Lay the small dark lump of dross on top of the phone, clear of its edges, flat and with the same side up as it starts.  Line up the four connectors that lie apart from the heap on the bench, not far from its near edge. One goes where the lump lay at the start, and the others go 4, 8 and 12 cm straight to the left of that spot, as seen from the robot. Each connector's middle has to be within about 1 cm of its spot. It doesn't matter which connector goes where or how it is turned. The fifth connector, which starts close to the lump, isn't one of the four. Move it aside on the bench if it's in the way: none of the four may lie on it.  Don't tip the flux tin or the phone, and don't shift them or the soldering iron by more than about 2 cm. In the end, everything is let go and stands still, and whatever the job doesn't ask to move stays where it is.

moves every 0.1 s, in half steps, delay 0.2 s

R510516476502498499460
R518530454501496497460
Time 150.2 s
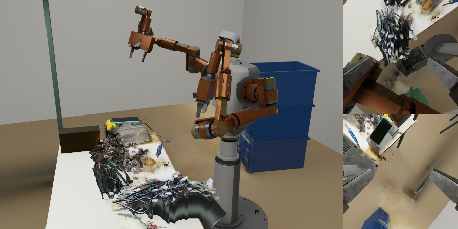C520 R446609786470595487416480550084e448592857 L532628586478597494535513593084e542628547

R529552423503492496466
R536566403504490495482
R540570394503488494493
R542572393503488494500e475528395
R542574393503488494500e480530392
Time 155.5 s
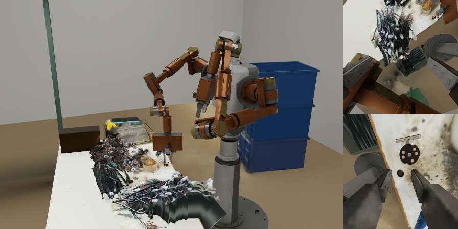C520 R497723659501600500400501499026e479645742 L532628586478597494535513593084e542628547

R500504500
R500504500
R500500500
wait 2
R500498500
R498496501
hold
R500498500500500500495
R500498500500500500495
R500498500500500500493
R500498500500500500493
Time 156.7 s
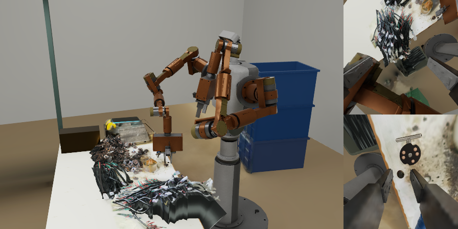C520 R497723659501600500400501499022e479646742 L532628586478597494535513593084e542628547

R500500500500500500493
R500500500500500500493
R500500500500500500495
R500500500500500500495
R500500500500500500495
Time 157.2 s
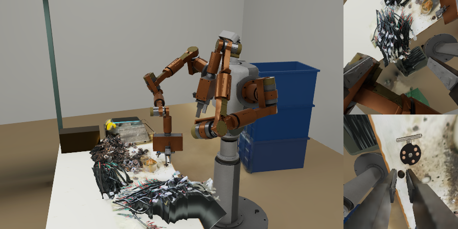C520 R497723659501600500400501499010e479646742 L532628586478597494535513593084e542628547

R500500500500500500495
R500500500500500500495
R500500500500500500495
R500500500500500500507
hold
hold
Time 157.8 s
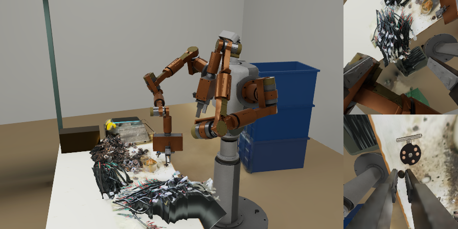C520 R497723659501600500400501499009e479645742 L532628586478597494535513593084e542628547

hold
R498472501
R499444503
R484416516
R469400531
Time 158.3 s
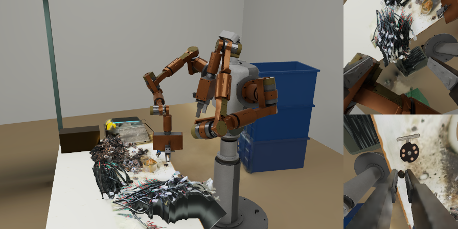C520 R497718659501600500400501499009e475643744 L532628586478597494535513593084e542628547

R444412551500494500500
R433430569500488500500
R422442579501488502500
R420448580500488500500
R421450581500488500500
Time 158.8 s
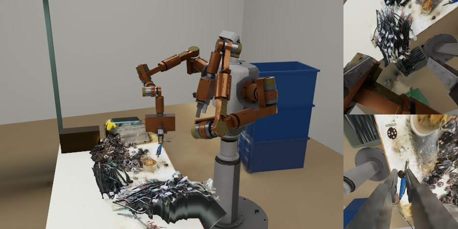C520 R483697674500600501400501491009e462633755 L532628586478597494535513593084e542628547

R421450581500488500500
R421452581500488500500
R420452582498490501500
R420456582499490503500
R418460583501488502500
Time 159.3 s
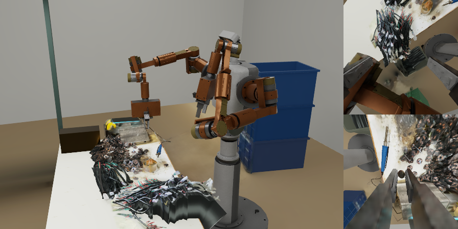C520 R463685695501600500402501480009e447626777 L532628586478597494535513593084e542628547

R417470586500488500500
R415480590500490500500
R421498584500490500500
R425510580500490500500
R446528559500494500500
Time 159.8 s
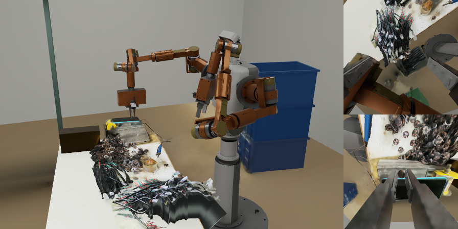C520 R441678718500600501405500468009e440622798 L532628586478597494535513593084e542628547

R461542542
R482540521
R492532511
R497516504
R500506500
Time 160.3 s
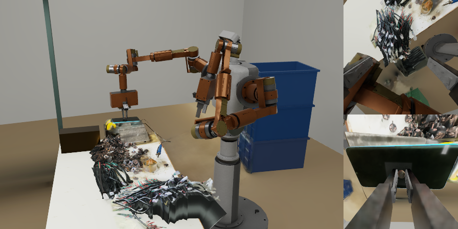C520 R433686727500600500406500466009e438624810 L532628586478597494535513593084e542628547

hold
hold
R500500500500498500514 L500500500500500500460
R500498500500498500511 L500500500500500500460
L500500500500500500470
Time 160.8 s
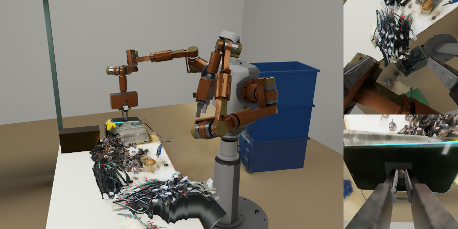C520 R433687727500600500406500465018e438625810 L532628586478597494535513593065e542628547

L500500500500500500486
L500500500500500500494
hold
hold
hold
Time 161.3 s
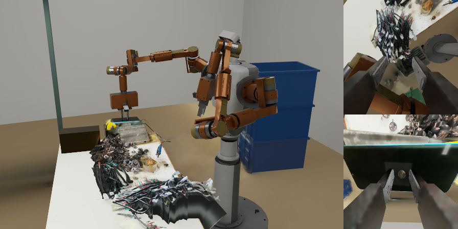C520 R433687727500600500406500465021e438624809 L532628586478597494535513593036e543627546

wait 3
R508480489
R514460479
R534464445 Le530484472
R554476418500502500500 Le542478464
R564506408
R560530410500502500500
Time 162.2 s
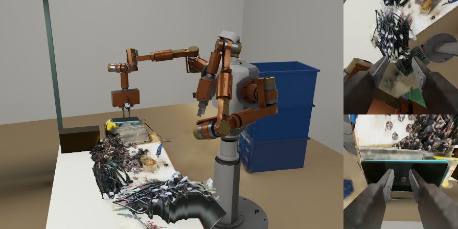C520 R439680716500600500406500466021e439624801 L532628586478597494534513593035e546626544

R544568435 Le538478470
R529596457 Le546474463
R514606483
R506600494
R504584500
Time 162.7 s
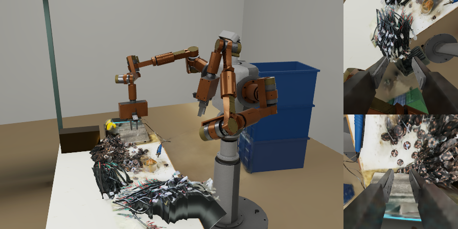C520 R449698701500600500406500466021e444632786 L532628586478597494534513593035e551623539

R503570501 Le533480477
R503548501 Le533480477
R501534502
R500516500
R500504500
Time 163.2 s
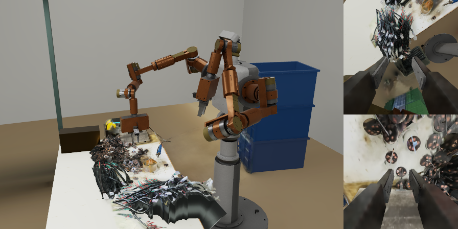C520 R449714702500600500406500467021e446640786 L532628586478597494534513593035e554621537

hold
hold
hold
hold
L497502506500502500500e498500501
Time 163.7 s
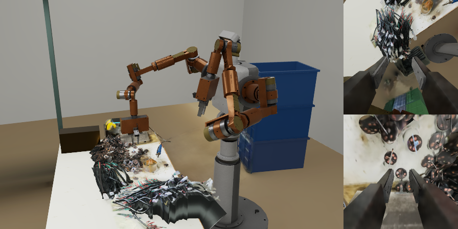C520 R449715702500600500406501467021e446641786 L532628586478597494534513593035e554621537

L485512522503506496500e492500507
L469524544502514492500e483500514
L456538565502520487500e471500522
L445552582504524486500e463500529
L437566598506528485500e459504534
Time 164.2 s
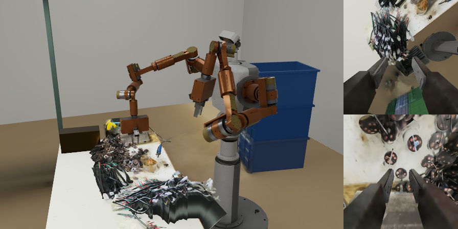C520 R449715702500600500406501467021e446641786 L526633595482598497544510589035e551621540

L433582607503532485500e454504541
L432598610502534487500e450506546
L435612611503534489500e450508550
L438624609501536490500e450508555
L444634601498538492500e450510559
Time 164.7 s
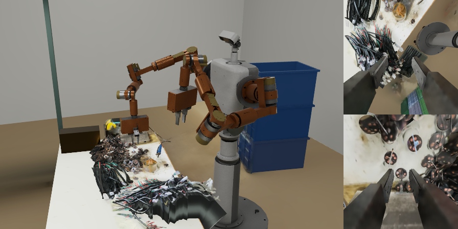C520 R449715702500600500406501467021e446641786 L508656623494600504569501572035e539621551

L454640591497538495500e451512561
L463640579496538497500e458514557
L471636564496536500500e462514555
L478624551496534500500e468514549
L485610540496532500500e472512545
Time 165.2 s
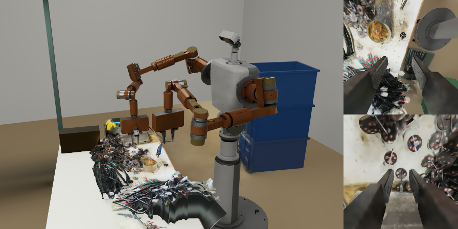C520 R449715702500600500406501467021e446641786 L496692645499600503590499543035e528624565

L491590530496526502500e479510537
L494566519498518501500e485508526
L499538510498510501500e492506515
L499514503e497502506
hold
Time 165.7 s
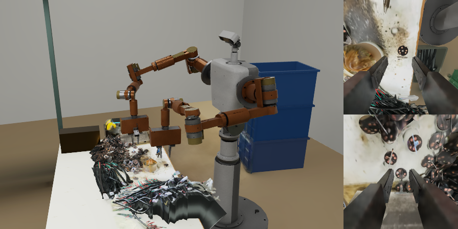C520 R449715702500600500406501467021e446641786 L493713652499600500597501524035e522627574

hold
hold
hold
R498516505500500500490 L506518503
R499532510500500500490 L513534507
R499532510 L509540504
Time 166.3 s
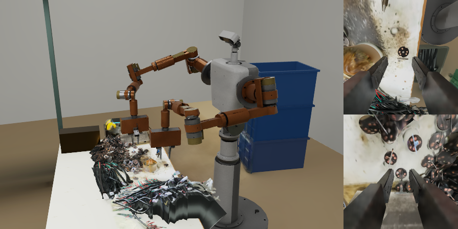C520 R449716702500600500406500467015e446642786 L493714652498600499597502524035e522628574

R498524505 L503540501
R499512503 L501530502
L500522500
L500510500
hold
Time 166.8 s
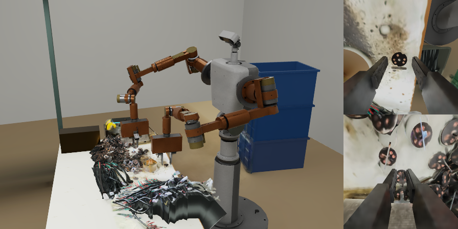C520 R449721703501600500406501467012e446644788 L495723653499600500597501524035e522632575

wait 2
L500502500
L500504500
L500506500
L500506500
hold
L500500500
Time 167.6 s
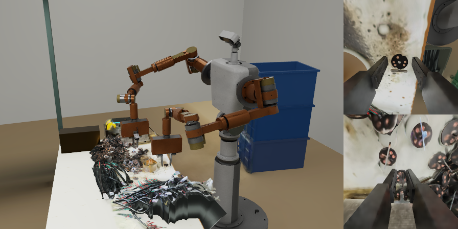C520 R449721703501600500406501467012e446644788 L495723653499600499597501524035e522633575

hold
L500498500
L502496499
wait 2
R500500500500500500495 L500500500500500500495
R500500500500500500495 L500500500500500500495
R500500500500500500495 L500498500500500500493
L500498500500500500493
L500500500500500500493
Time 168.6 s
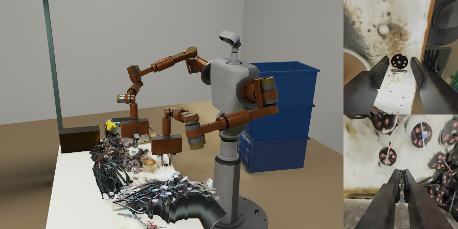C520 R449721703501600500406501467002e446644788 L495723653499600499597501524028e522633575

L500500500500500500493
L500500500500500500493
R500500500500500500507 L500500500500500500495
L500500500500500500495
L500500500500500500507
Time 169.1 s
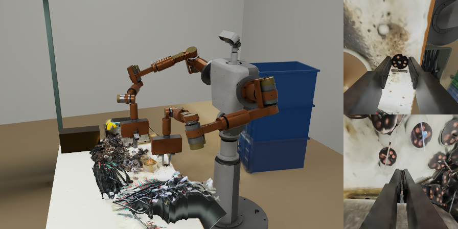C520 R449721703501600500406501467002e446644788 L495723653499600499597501524024e522633575

hold
hold
hold
R508474493 L500478488
R514450488 L501458477
R541446457 L500462436
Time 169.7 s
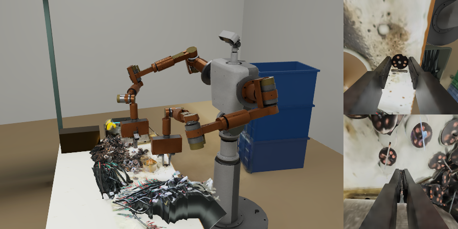C520 R450720703500600501406501467002e447644785 L496723652499600500597501524024e524632573

R567454434 L500474404
R585474417 L500490395
R587490416 L504504402
R590498415 L504520423
R588498415500496500500 L503532443
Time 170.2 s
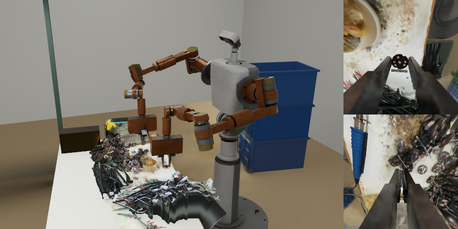C520 R466710687500600500406500467002e453640770 L495717630499600499597501523024e532628559

R590500415 L503532471
R590500415 L502528487
R585510422 L501516497
R579520427 L502504499e504516500
R557534446 Le504514498
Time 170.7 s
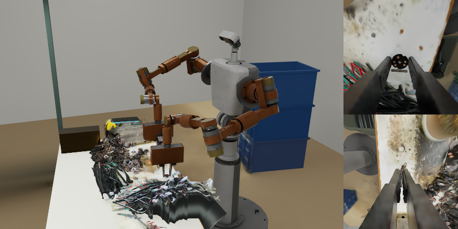C520 R489711665500600501406500465002e469640749 L496723623499600499597501524024e538630553

R542544464
R521540484
R508532493
R502518499
R500506500
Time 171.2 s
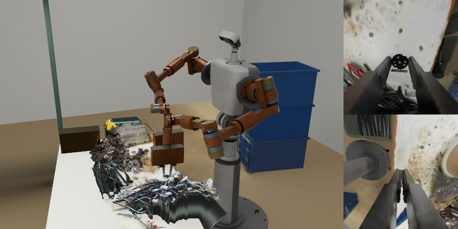C520 R498720657501600500406501465002e480643739 L496723623499600500597501524024e539632553

hold
hold
R500500500500500500519 L500500500500500500514
R500500500500500500519 L500500500500500500508
R500500500500500500505
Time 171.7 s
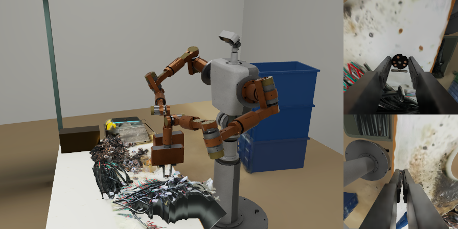C520 R498721657501600501406501465015e481644739 L496723623499600500597501523033e539632553

hold
hold
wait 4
R492472507 L495476498
R482444512 L490452499
R442444536500494500500 L458440498
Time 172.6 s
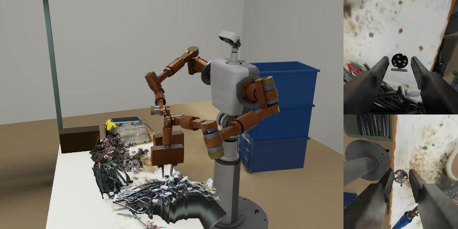C520 R498719657500600501406501465020e478643742 L497722623500600499597500523032e538631553

R412458559500486500500 L429438491500496500500
R392478573501484502500 L405458488500490500500
R393492574500480500500 L394482489500488500500
R392500577500480500500 L399498491500488500500
R392502577500480500500 L409504492500488500500
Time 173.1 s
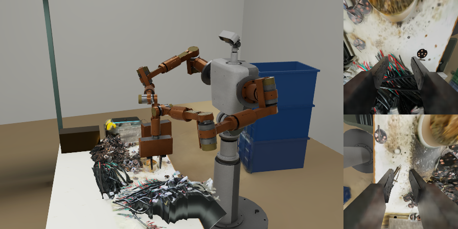C520 R477710671500600500412500453020e463638754 L477710620499600499596501529032e533625558

R396502573500480500500 L428512494500492500500
R400504568500482500500 L443518495
R420512557500488500500 L467520498
R433518548500492500500 L484522500
R459522529 L496512500
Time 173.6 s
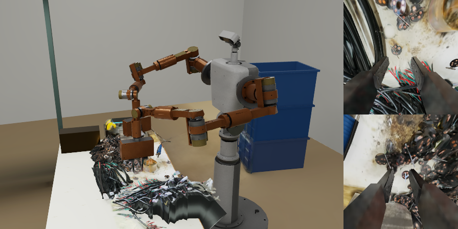C520 R450711690500600500421500438020e451637772 L459712618499600499594502534032e526626568

R481524515 L500504500
R494516506
R498506501
hold
hold
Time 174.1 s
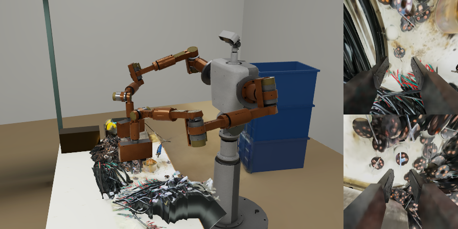C520 R445715693501600500423501436020e449639778 L459714618499600499594501534032e525627569

hold
R502514499500502500491 L500502500500468500500
R504528495500504500491 L500504500500436500500
R506528494 L499504503500432500500
R504522495 L499504503500432500500
R502512499 L500504500500432500500
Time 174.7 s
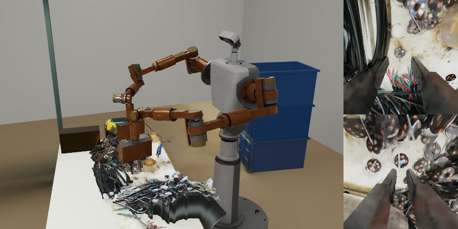C520 R446719693500600500422500437013e449640777 L459715618499600499575501566032e525627569

L500504500500432500500
L500512500500444500500
L500518500500456500500
L500526500500478500500
L500532500
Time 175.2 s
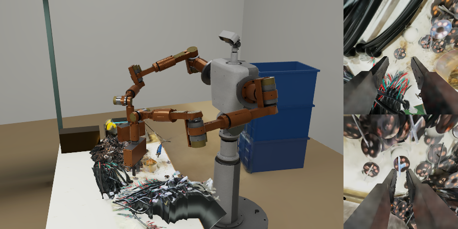C520 R446721692500600500422501438012e450642777 L458717618500600500527501596032e525629570

L501528502
L500520500
L500510500
hold
hold
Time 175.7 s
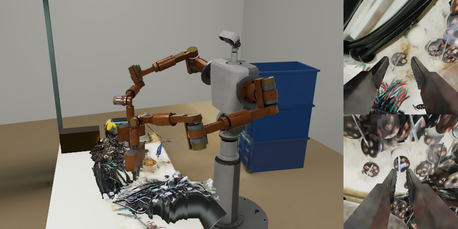C520 R446721692500600500422501438012e450642777 L458723618500600499525501597032e525631570

hold
R500500500500500500495 L500500500500500500495
R500500500500500500495 L500500500500500500495
R502500499500500500495 L500500500500500500493
R500500500500500500495 L500500500500500500493
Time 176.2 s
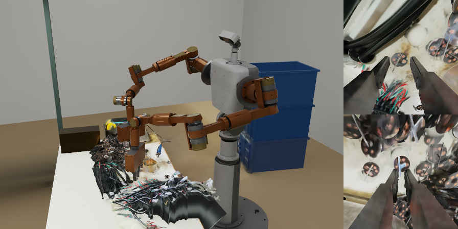C520 R446721692500600500422501438006e450642777 L458723618500600499525501597029e525632570

L500500500500500500493
L500500500500500500493
L500500500500500500495
R500500500500500500507 L500500500500500500495
L500500500500500500507
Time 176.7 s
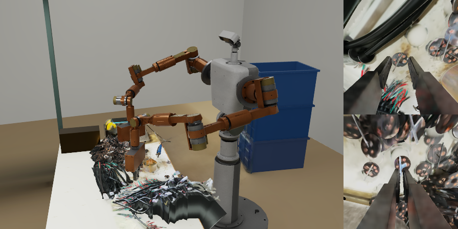C520 R446721692500600500422501438003e450642777 L458723618500600499525501597024e525632570

hold
hold
hold
R508474493
R515450490
R546448463500506500500
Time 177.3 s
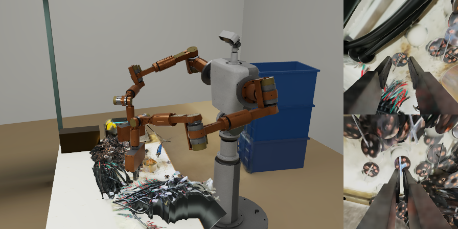C520 R446719693500600501422501438003e451641774 L458723618500600499525501597024e525632570

R574456444500510500500
R593474429500512500500
R595490428500516500500
R600498428500516500500
R598500429500516500500
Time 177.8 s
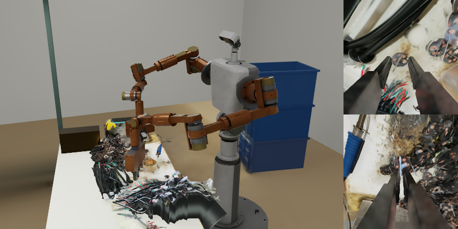C520 R465710678500600501415501447003e457637762 L458723618500600499525501597024e525632570

R600500428500516500500
R600500428500516500500
R592510431500516500500
R586518437500516500500
R564532454500508500500
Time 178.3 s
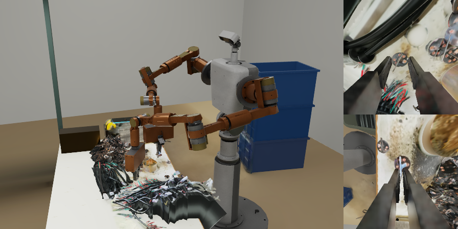C520 R489711660500600501408501461003e473638744 L458723618500600499525501597024e525632570

R546542468
R524538485
R511530494
R504516498
R500506500
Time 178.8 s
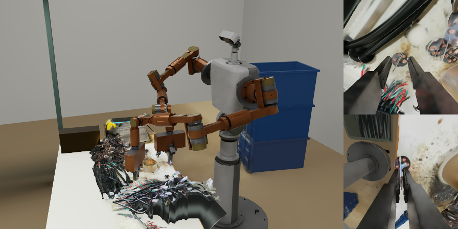C520 R500719652501600501406501465003e485641735 L458723618500600499525501597024e525632570

hold
hold
R500500500500500500517
R500500500500500500517
R500500500500500500506
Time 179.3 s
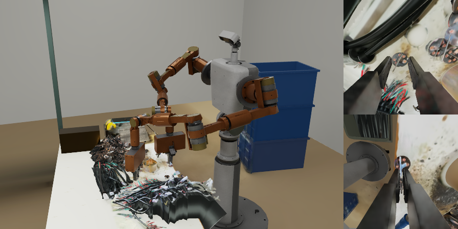C520 R500720652501600501406501465014e485641735 L458723618500600499525501597024e525631570

hold
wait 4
R491472509 L505472502
R484446518 L511446503
R452448549500508500500 L544438510501498502500
R426460577500514500500 L579438519
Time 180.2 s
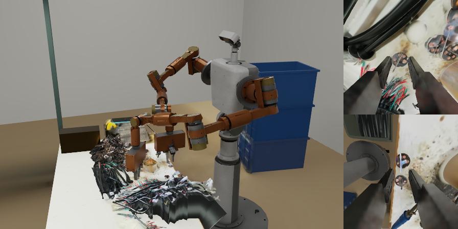C520 R498715654500600501407501464020e480641739 L460719619500600499525501597024e526630568

R408480591500518500500 L601460522500496500500
R410496594500520500500 L612484526500494500500
R409502597500522500500 L616498525500494500500
R408502595500522500500 L615502524500494500500
R413504591500520500500 L605518525500494500500
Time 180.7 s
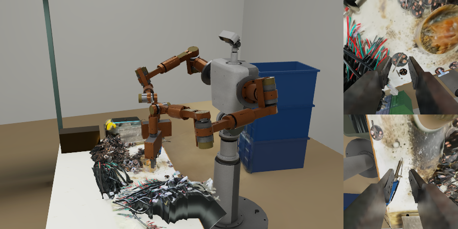C520 R477710676501600500402501480020e461640759 L486710626499600500520500598024e533625558

R418504588500520500500 L597534523500494500500
R433512573500516500500 L568548516
R444518560500510500500 L541554508
R465522537 L518546504
R483526518 L508536502e506540503
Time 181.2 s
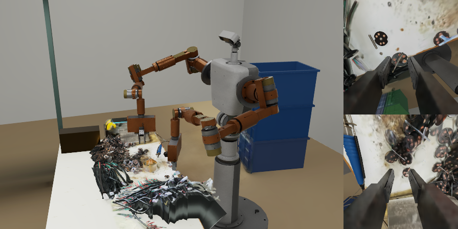C520 R458712697500600501400500495020e449642779 L506719630498600499516501599024e538631554

R494516506 L503518501e505530502
R499504503 L503506501
hold
hold
R498516501500500500514 L500500500500500500514
